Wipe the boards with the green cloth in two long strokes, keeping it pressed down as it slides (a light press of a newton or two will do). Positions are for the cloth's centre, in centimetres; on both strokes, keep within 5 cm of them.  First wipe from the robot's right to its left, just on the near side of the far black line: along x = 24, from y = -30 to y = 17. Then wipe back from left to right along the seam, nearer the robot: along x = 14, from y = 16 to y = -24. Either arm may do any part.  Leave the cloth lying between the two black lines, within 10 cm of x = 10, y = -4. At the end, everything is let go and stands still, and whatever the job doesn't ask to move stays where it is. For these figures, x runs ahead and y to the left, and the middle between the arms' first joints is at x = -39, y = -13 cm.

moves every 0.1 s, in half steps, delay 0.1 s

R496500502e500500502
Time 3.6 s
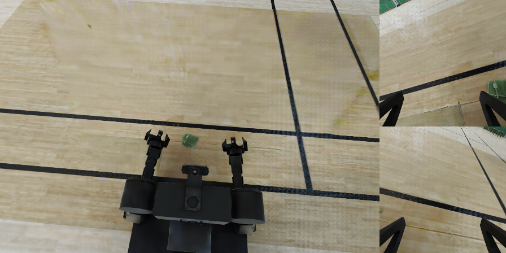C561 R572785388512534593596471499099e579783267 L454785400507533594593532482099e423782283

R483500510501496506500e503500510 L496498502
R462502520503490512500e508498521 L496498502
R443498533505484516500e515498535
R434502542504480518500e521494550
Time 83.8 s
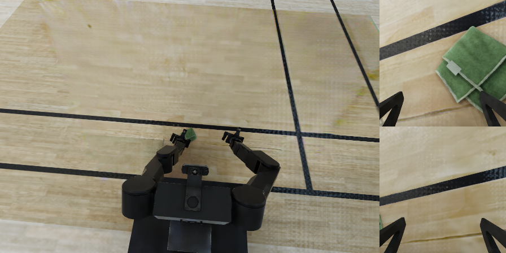C561 R579830417500563577594526479098e604746331 L487855424502569572592527472099e467758349

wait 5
L497504494
L499508492
L499512488498500500500
L497512486
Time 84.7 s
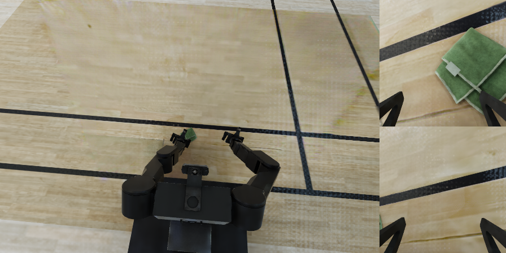C561 R579830417500563577594526479098e604746331 L487855424502569572592527472099e467758349

L497514484496500502500
L498516480
L490516483
L488516483
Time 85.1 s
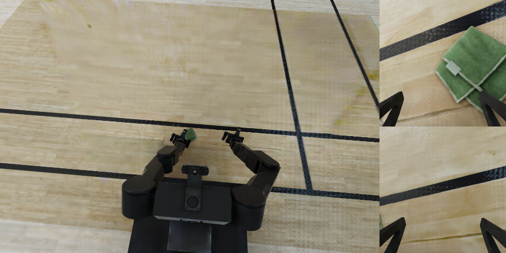C561 R579830417500563577594526479098e604746331 L487855423502569572592527471099e467758349

L475516486496496500500
L461516490496492500500
L441516493496488500500
L429516494496484500500
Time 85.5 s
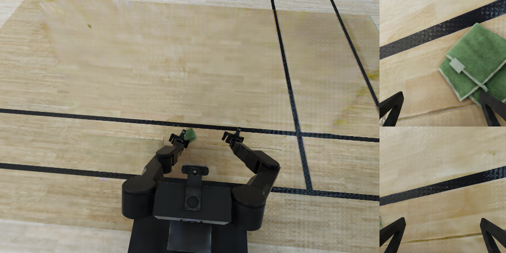C561 R579830417500563577594526479098e604746331 L483855423500569572592528472099e465759349

L415516496496480498500
L409514498496480498500
L437512496498486498500
L433510496498486500500
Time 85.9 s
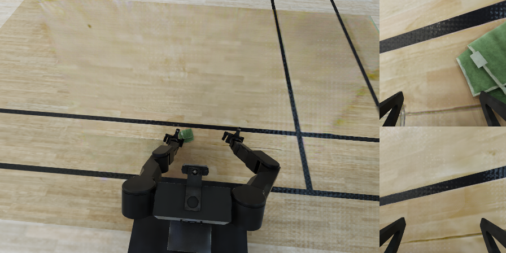C561 R579830417500563577594526479098e604746331 L470856425494570571594528481099e459759350

L425508495498484498500
L437508494498486498500
L429508492498486500500
L437510490498484498500
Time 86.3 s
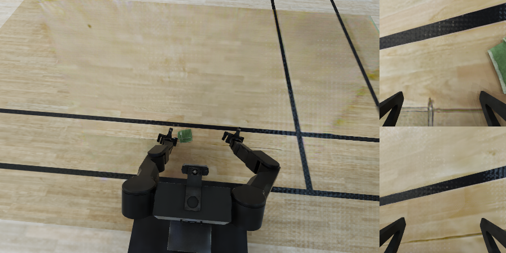C561 R579830417500563577594526479098e604746331 L458856426488570571595529487099e455759350

L461510490498488496500
L445510487498486498500
L422510487498482498500
L432510486498486500500
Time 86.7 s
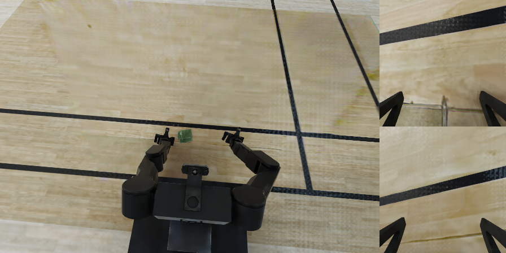C561 R579830417500563577594526479098e604746331 L450856426484570569596527495099e451759350

L434510484498486500500
L438512480498484498500
L444512481498486498500
L442510481498488498500
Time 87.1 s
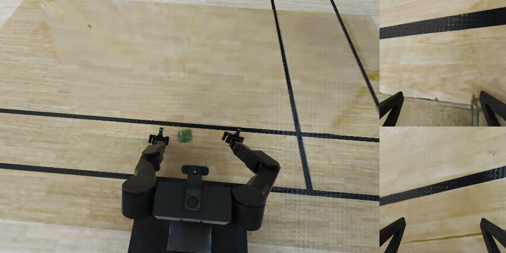C561 R579830417500563577594526479098e604746331 L440856425479570568596528501099e447758350

L452510480498488498500
L452510480498488498500
L464512481498490498500
L476512484498492496500
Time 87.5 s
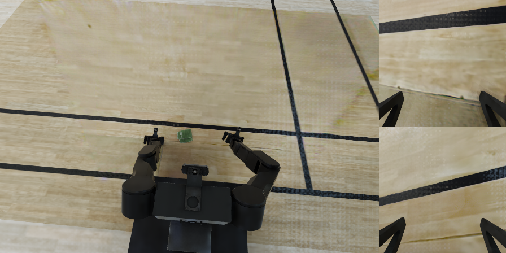C561 R579830417500563577594526479098e604746331 L432856424475570567596528506099e443758350

L476510484498492498500
L474510482498492498500
L472510482498492498500
L466510481498492500500
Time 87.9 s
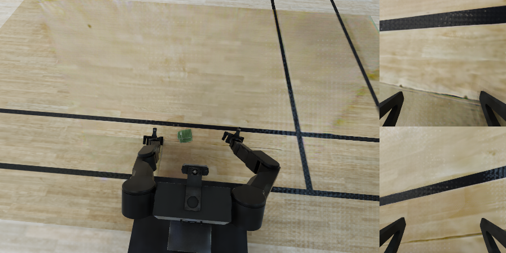C561 R579830417500563577594526479098e604746331 L429856424474570566596528508099e442758350

L472510482498492498500
L482510484498492498500
L485510485498494498500
L491510487
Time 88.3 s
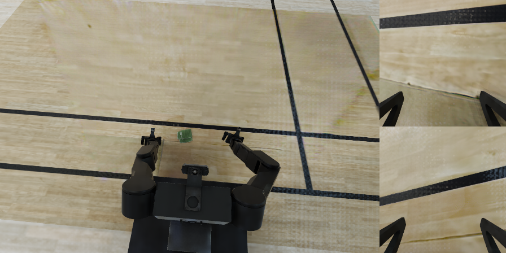C561 R579830417500563577594526479098e604746331 L427856423473570566596528510099e441758349

L491510487
L495510486
L493510487
L495508488
L491504493
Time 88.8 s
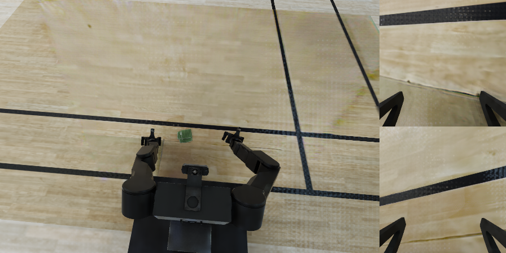C561 R579830417500563577594526479098e604746331 L427858422473571565596527511099e440759349

L494500499
hold
L504500502
L504500502
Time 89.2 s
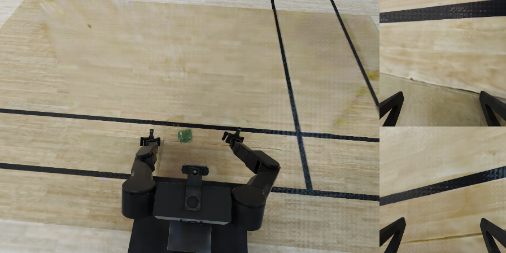C561 R579830417500563577594526479098e604746331 L425858421472571565596527511099e440759349

hold
L501494508
L501488512502500500500
L500482520504500500500
L502478526
L497468534506500501500
L496460545508500501500
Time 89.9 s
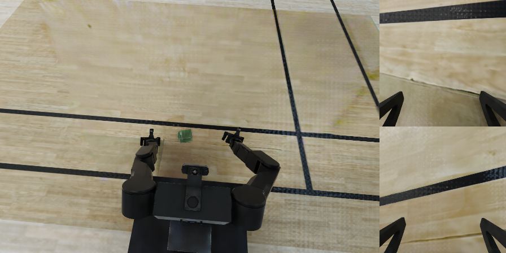C561 R579830417500563577594526479098e604746331 L425856423472570565595527512099e439758349

L509470535506506501500
L520480524504508504500
L548488518503516506500
L574488521501524508500
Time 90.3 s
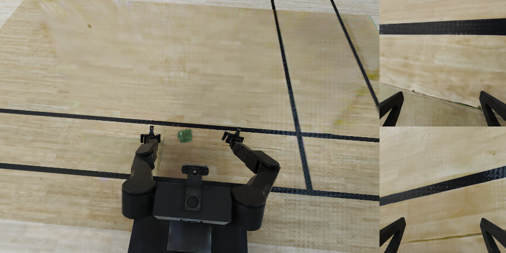C561 R579830417500563577594526479098e604746331 L427853427472568568595529510099e440757351

L568490520501522506500
L580488521503522506500
L587484524503524508500
L574484521502520504500
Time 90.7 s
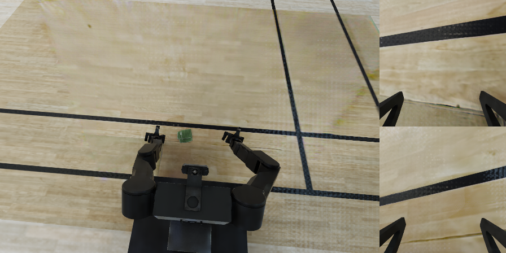C561 R579830417500563577594526479098e604746331 L438853428478567571594533497099e443757351

L580482521502522504500
L580482519503524508500
L570484516503520508500
L581484513503522506500
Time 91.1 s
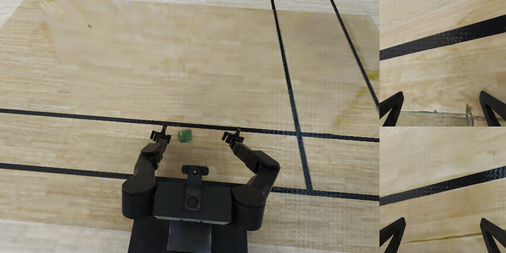C561 R579830417500563577594526479098e604746331 L450852430484567573592536486099e447757352

L587484512503526506500
L573484511505522506500
L579482511505520506500
L579484507503522506500
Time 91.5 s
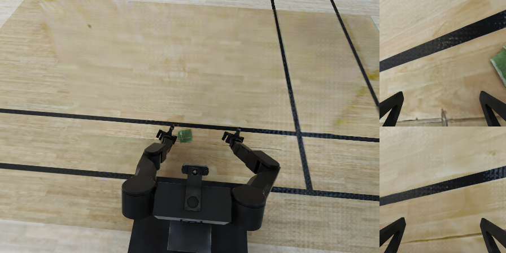C561 R579830417500563577594526479098e604746331 L461851430490566575589540477099e451757352

L575484507503522506500
L551484509504514504500
L539484510504510502500
L537486509502512504500
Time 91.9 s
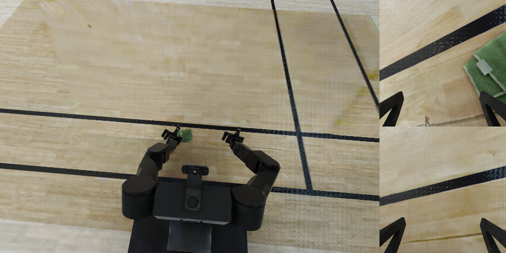C561 R579830417500563577594526479098e604746331 L470850429496566575585542469099e455757352

L536492503502512504500
L536496499502508502500
L530498497500506500500
L522502494500506502500
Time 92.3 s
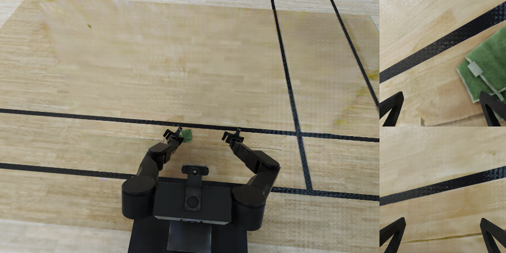C561 R579830417500563577594526479098e604746331 L474850429498566576584542466099e456757352

L516504495500506502500
L516504495500506502500
L517506490498506502500
L517508488498506502500
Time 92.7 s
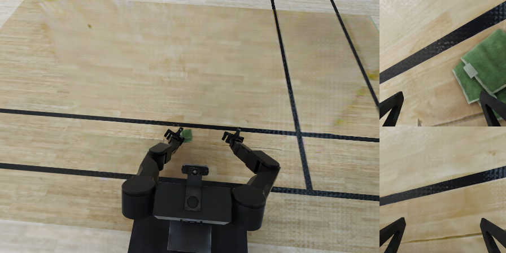C561 R579830417500563577594526479098e604746331 L475850429498566576584542465099e457757352

L515510487498506502500
L515510487500506502500
L515506491500506502500
L515504493
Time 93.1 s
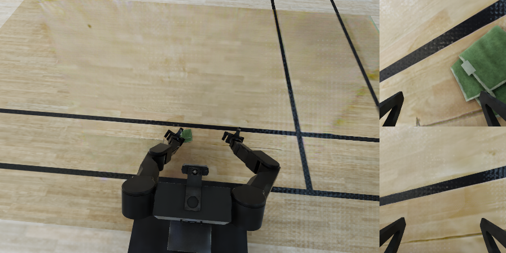C561 R579830417500563577594526479098e604746331 L475851427498566575583542464099e457757352

L514502497
L516502497
L514502497
L510502495
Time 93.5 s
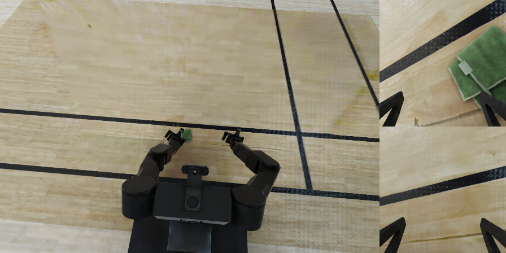C561 R579830417500563577594526479098e604746331 L478851427500566575583543463099e457757352

hold
L496502498
hold
hold
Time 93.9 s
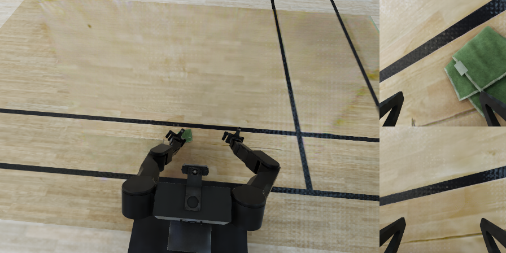C561 R579830417500563577594526479098e604746331 L478851427500566575582543462099e458757351

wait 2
L500500500
L500504496
L501506494
L497508490498500500500
L495508490
L499508492
L495508492498500502500
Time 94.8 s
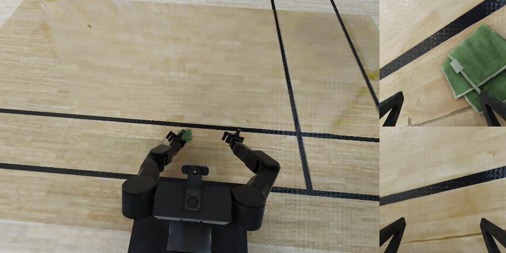C561 R579830417500563577594526479098e604746331 L479853425501567575582542461099e458758351

L493510493
L495508492
L493506495
L494508497
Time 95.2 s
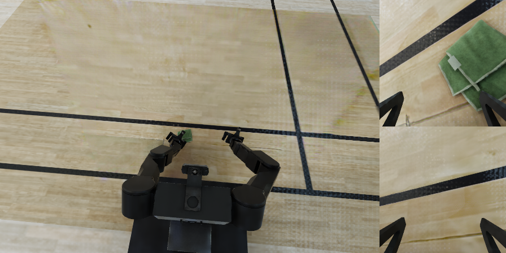C561 R579830417500563577594526479098e604746331 L479854423501567574582542461099e458759350

L494508499498498500500
L492510501
L494508501
L492506499
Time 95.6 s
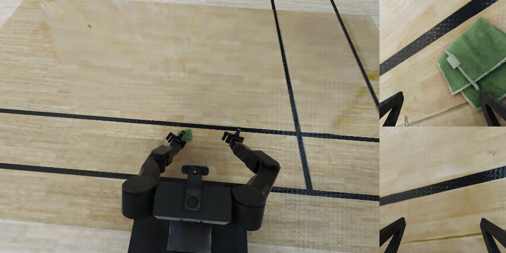C561 R579830417500563577594526479098e604746331 L479855424501567574581543461099e460759350

L492504497
L492506497
L494504497
L494506497
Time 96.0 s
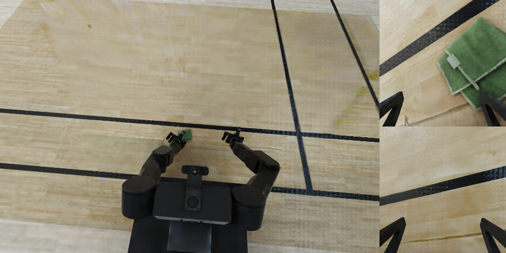C561 R579830417500563577594526479098e604746331 L479855424501567574581543460099e461759350

L496504496
L494504497
L494504497
L500504496
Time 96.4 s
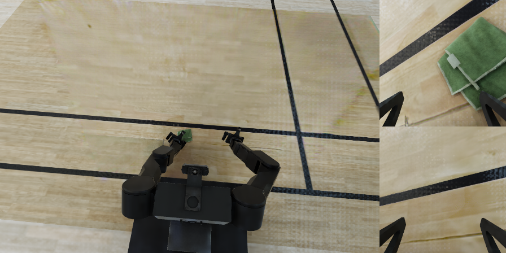C561 R579830417500563577594526479098e604746331 L479855424501567574581543461099e461759350

L498504496
L496502496
L496502498
L504502498
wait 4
L496502498
L490502501500498500500
L480502502500492496500
L464502503498488496500
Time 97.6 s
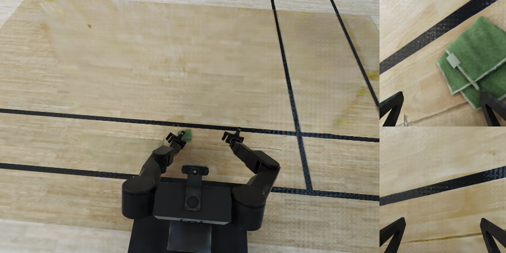C561 R579830417500563577594526479098e604746331 L478855424500568574583541462099e460759350

L444502505498482496500
L423502509497478494500
L406504509499474494500
L394504508500472496500
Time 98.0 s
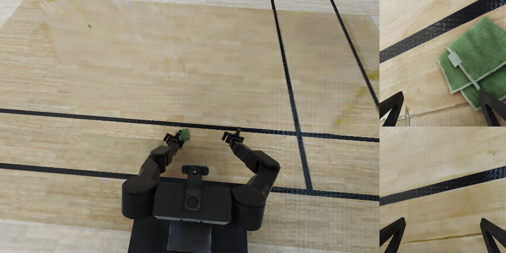C561 R579830417500563577594526479098e604746331 L470856424496569572590534473099e457759350

L392504504500470496500
L394506502497472494500
L391506498497472494500
L387504496500470496500
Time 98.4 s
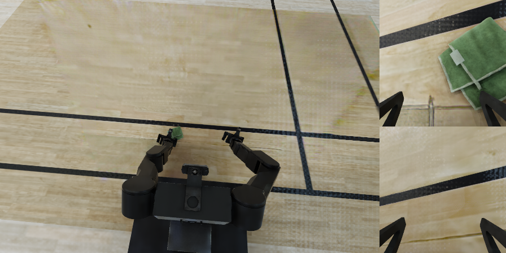C561 R579830417500563577594526479098e604746331 L457857424488571570596527489099e451759350

L383504491500468498500
L390504488500472498500
L427504489498482498500
L437504488498486500500
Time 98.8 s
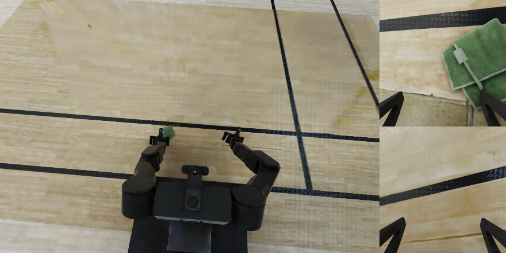C561 R579830417500563577594526479098e604746331 L442858424480571567597523504099e446759350

L449504489500486498500
L451504488500486498500
L453504488498488500500
L453504490498490502500
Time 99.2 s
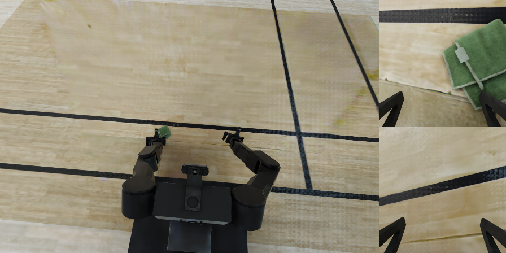C561 R579830417500563577594526479098e604746331 L436858423478572566597520512099e443759349

L455502490498492502500
L455502490498490502500e484500495
L459502490498492502500
L461502490498492502500
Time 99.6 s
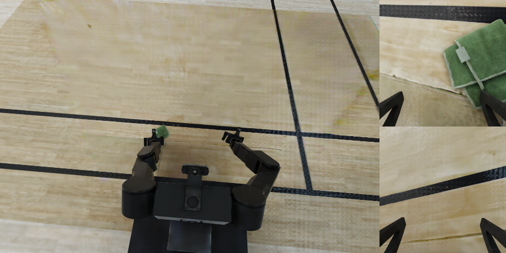C561 R579830417500563577594526479098e604746331 L432858422475572564597518517099e441759349

L461502490498494502500
L467502491
L475504490
L485502493
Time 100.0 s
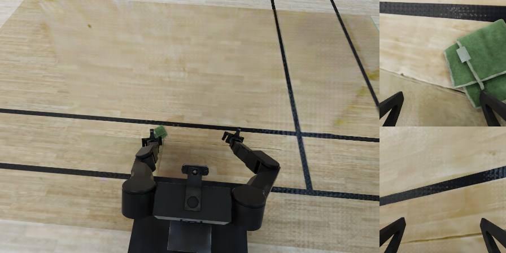C561 R579830417500563577594526479098e604746331 L429858421474572564597518519099e439759348

L485502493
L487502493
L486502495
L490502497e504498502
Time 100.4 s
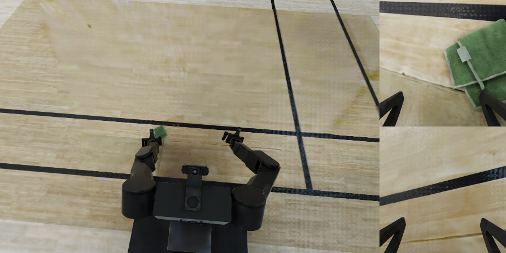C561 R579830417500563577594526479098e604746331 L428858421474572564596518519099e439759348

L490502497
L492500499
L492498499
L494500501
